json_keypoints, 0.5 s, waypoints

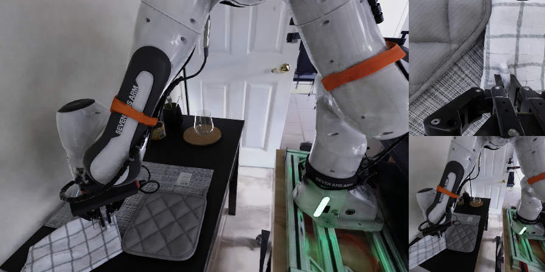R 572 239 39, 9 10 -99, 63 77 13, 10. Camera 177 491 536, 28 -80 -54, -95 -30 -5
{"arm": {"points": [561.6, 227.2, 157.5, 562.5, 227.9, 36.6, 581.1, 250.6, 40.5]}}

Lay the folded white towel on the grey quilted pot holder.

{"arm": {"points": [550.0, 228.8, 295.8, 555.9, 232.5, 175.5, 572.2, 244.4, 178.4]}}
